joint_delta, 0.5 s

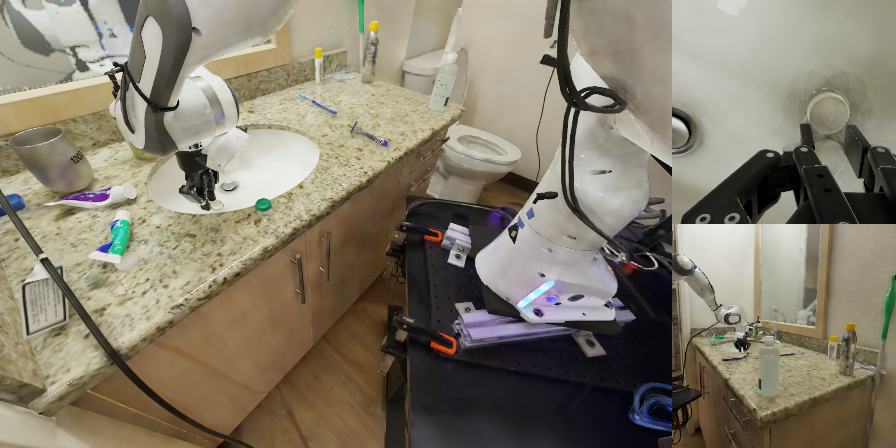R joints 8 52 -20 -92 30 143 -29, 687 -118 -92, 7 1 -100, 0 100 1, 29. Camera 301 341 369, 9 -69 -71, -99 -17 4

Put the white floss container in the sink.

R492530508524507527501471
